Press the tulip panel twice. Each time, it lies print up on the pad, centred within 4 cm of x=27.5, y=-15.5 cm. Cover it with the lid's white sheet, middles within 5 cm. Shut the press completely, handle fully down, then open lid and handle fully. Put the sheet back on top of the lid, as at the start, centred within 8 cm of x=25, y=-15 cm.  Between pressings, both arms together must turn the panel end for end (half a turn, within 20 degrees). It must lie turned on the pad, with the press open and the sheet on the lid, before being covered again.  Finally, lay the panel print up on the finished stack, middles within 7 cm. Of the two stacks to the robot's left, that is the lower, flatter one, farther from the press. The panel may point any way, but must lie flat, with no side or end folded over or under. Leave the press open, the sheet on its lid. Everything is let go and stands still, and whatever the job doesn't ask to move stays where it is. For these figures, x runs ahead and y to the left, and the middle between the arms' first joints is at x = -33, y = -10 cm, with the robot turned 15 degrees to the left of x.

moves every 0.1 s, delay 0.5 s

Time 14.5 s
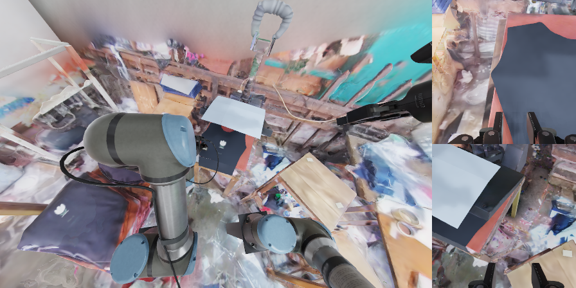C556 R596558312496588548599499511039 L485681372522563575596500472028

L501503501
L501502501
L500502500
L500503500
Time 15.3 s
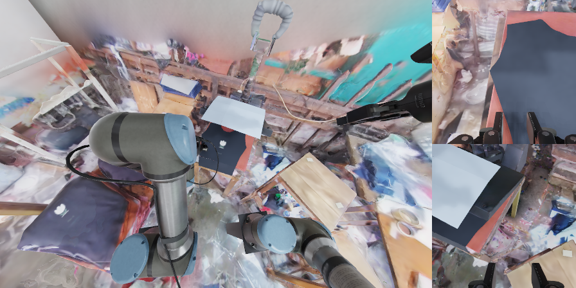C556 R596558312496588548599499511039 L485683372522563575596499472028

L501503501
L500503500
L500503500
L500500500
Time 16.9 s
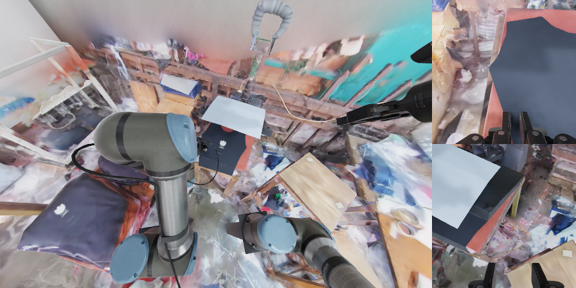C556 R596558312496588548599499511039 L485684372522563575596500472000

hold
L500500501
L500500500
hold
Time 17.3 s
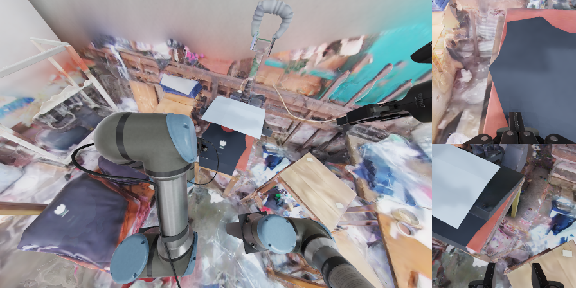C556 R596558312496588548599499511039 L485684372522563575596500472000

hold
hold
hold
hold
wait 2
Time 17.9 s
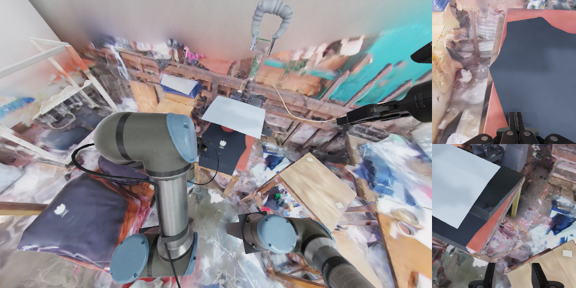C556 R596558312496588548599499511039 L485684372522563575596500472000

L500498500
L500497500
L500494500
L500493500
L500492500
L500494500
L500496501
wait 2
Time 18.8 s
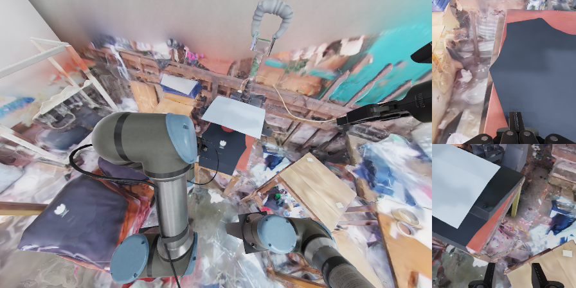C556 R596558312496588548599499511039 L485683372522563575596500472000

hold
hold
L500499500500500500528
L500499500500500500528
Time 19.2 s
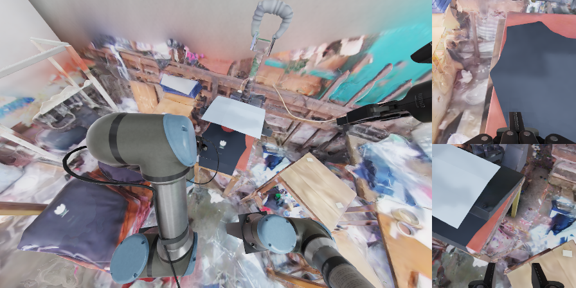C556 R596558312496588548599499511039 L485681372522563575596499472000

L500500500500500500527
L500501500500500500516
hold
hold
hold
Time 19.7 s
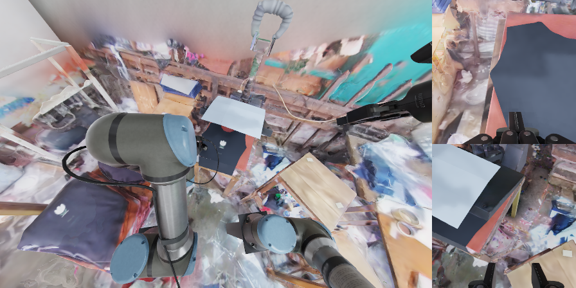C556 R596558312496588548599499511039 L485681372522563575596500472006

hold
L499501500
L498504500
L498505500
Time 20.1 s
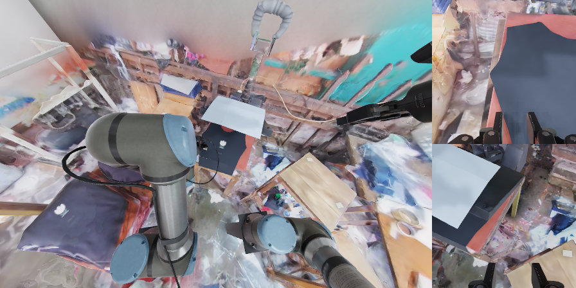C556 R596558312496588548599499511039 L485681372522563575596500472028

L499504500
hold
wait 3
L500501500
L500502500
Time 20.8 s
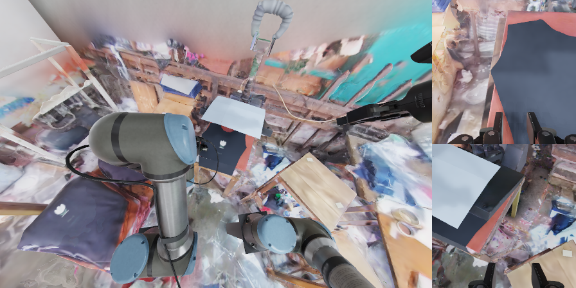C556 R596558312496588548599499511039 L485682372522563575596500472028

L500502500
L501502500
L501503499
L501503499
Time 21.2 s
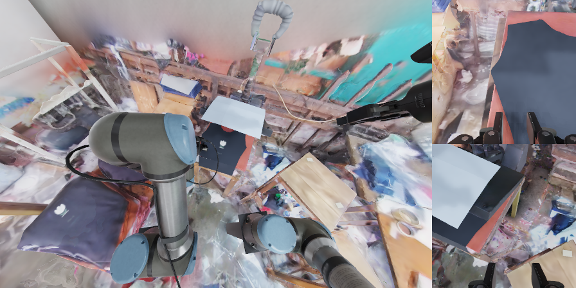C556 R596558312496588548599499511039 L485682372522563575596500472028

L501503499
L501503499
L501503499
L501503500
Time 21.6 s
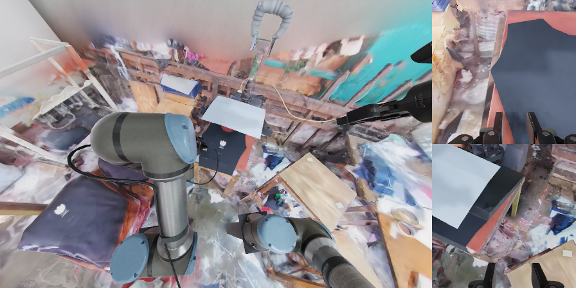C556 R596558312496588548599499511039 L485683372522563575596500472028

L501503500
L500500500
L500500500
L500499500
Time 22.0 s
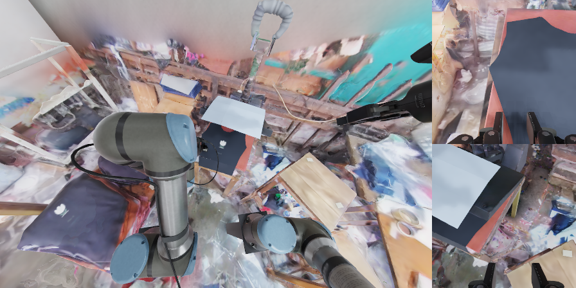C556 R596558312496588548599499511039 L485684372522563575596500472028

hold
L500499500500500500472
L500499500500500500472
L500499500500500500472
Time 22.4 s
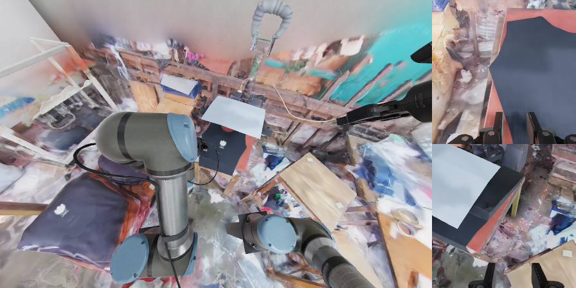C556 R596558312496588548599499511039 L485684372522563575596500472028

L500500500500500500487
hold
hold
hold
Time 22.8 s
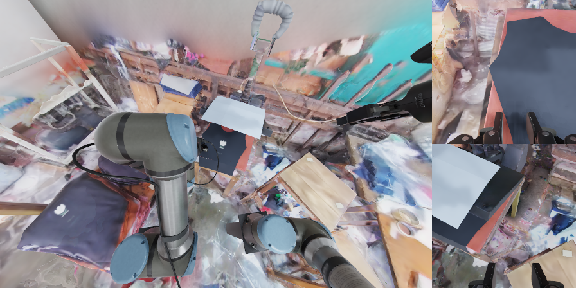C556 R596558312496588548599499511039 L485684372522563575596500472021

hold
hold
hold
hold
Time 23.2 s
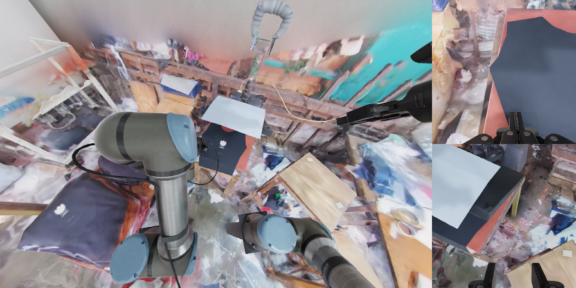C556 R596558312496588548599499511039 L485684372522563575596500472000

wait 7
L500498500
L500497500
L500494500
L500493500
L500493500
L500495499
L500497499
hold
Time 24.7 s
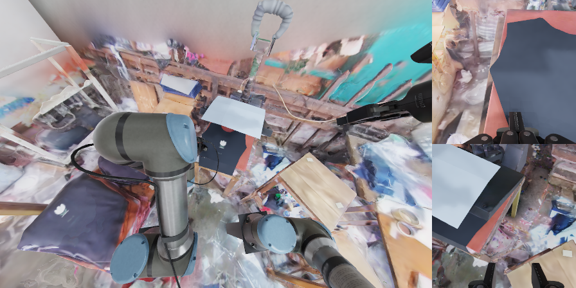C556 R596558312496588548599499511039 L485684373522562575596500472000

hold
hold
L500500500500500500528
L500500500500500500528
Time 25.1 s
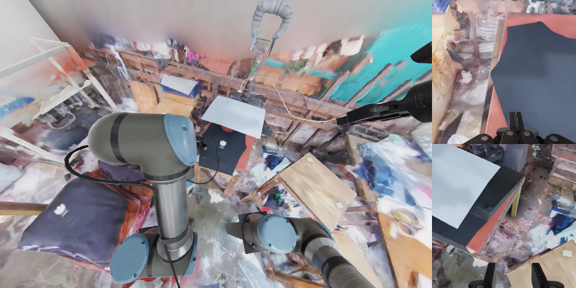C556 R596558312496588548599499511039 L485681373522562575596500472000

L500500500500500500528
L500500500500500500516
hold
hold
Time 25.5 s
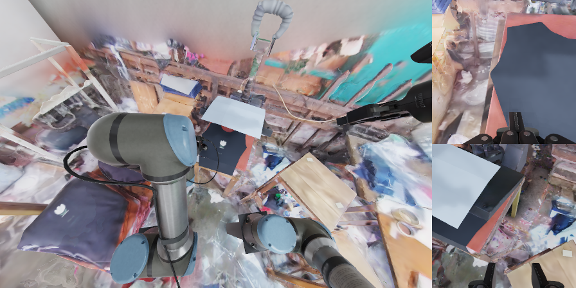C556 R596558312496588548599499511039 L485681373522562575596500472000

hold
L499502500
L498504499
L497505499
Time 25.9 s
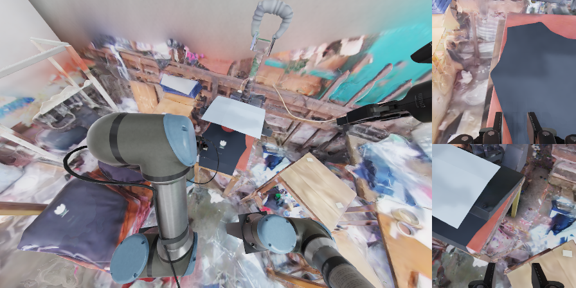C556 R596558312496588548599499511039 L485681373522562575596500472029

L498504499
L500502500
hold
hold
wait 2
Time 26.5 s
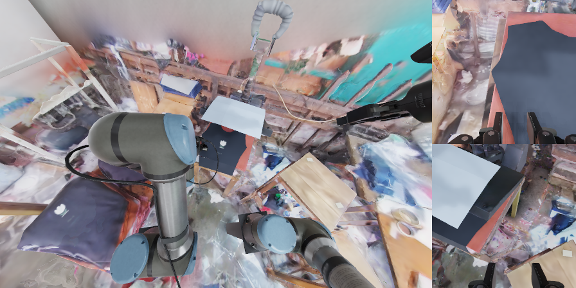C556 R596558312496588548599499511039 L485682372522562575596500472029

L500501500
L500502500
L501502500
L501502500
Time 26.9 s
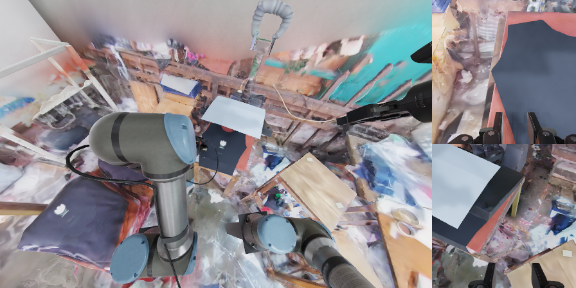C556 R596558312496588548599499511039 L485682372522562575596500472029

L501502500499500501500
L501503500
L501503500
L501502500
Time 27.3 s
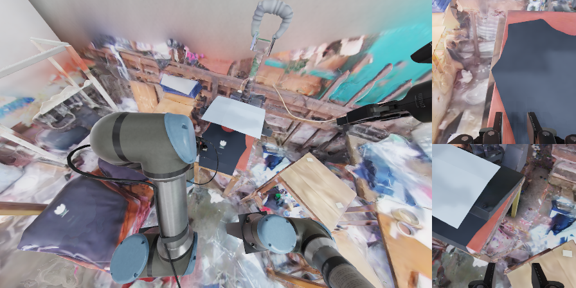C556 R596558312496588548599499511039 L485683372522563575596500472029

L501502500
L501502500
L500500500
hold
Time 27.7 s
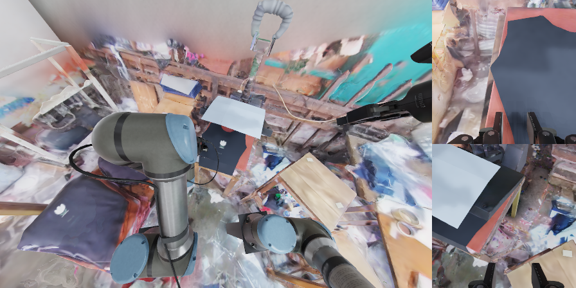C556 R596558312496588548599499511039 L485684372521563574596500472029

hold
hold
L500500500500500500472
L500500500500500500472
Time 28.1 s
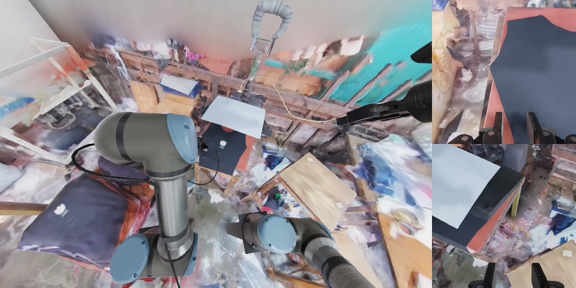C556 R596558312496588548599499511039 L485684372521563574596500472029

L500500500500500500472
L500500500500500500486
L500500500500500500492
L500500500500500500492
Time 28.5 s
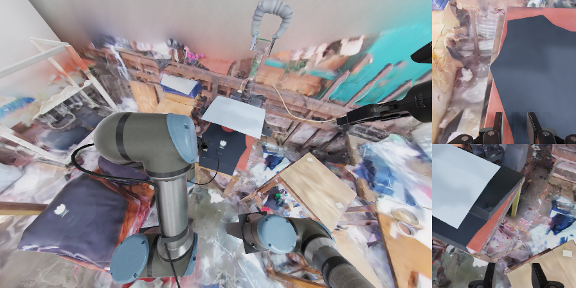C556 R596558312496588548599499511039 L485684372521563574596500472028

L500500500500500500492
hold
hold
L501500501
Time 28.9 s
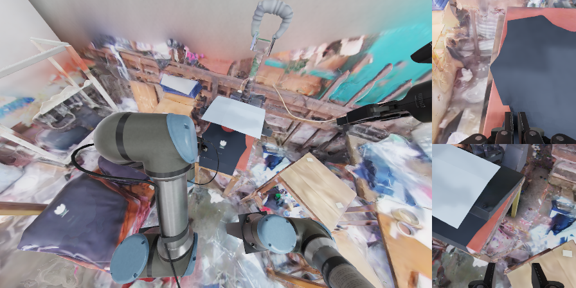C556 R596558312496588548599499511039 L485684372521563574596500472009

L500500500
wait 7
L507500510
L524499533500502500492
L541497552500503500492
L540496547
L500500500500500500493
L500500500
L474505468
L495499495
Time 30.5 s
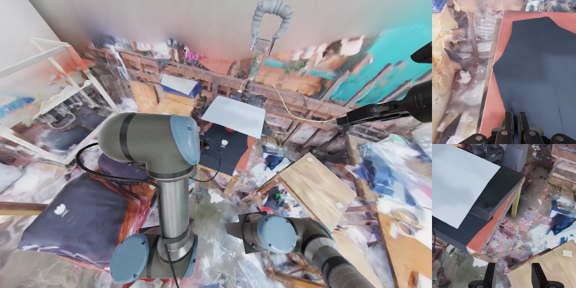C556 R596558312496588548599499511039 L490684379523563574596500471008

hold
hold
hold
hold
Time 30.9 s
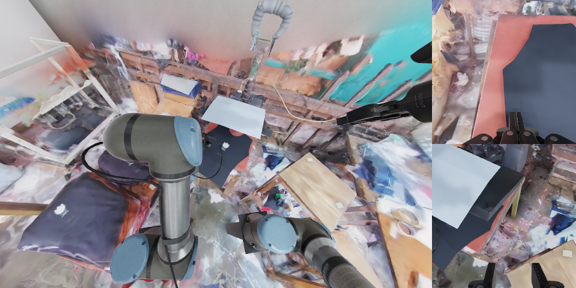C556 R596558312496588548599499511039 L491684379523563574595500470000

L499498497499500500528
L497496494498501501528
L494495490497503502528
L493496489496505502516
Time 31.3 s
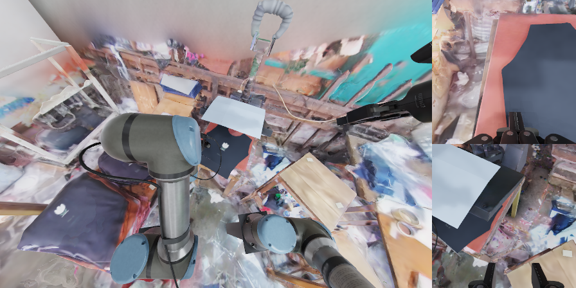C556 R596558312496588548599499511039 L490684379523563574595500470000

L492497488496506502500
L495498492497504501500
L495499492497504501500
L495500492496504501500
